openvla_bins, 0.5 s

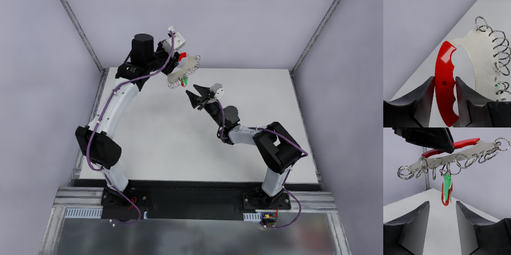R 2 -158 870, -65 -76 -2, 72 -61 33, 39. L -69 -273 844, 62 -47 63, 65 76 -7, 29. Camera 955, -1 -48 -88

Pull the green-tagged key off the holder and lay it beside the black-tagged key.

118 118 135 130 128 127 115 128 128 128 128 128 128 0
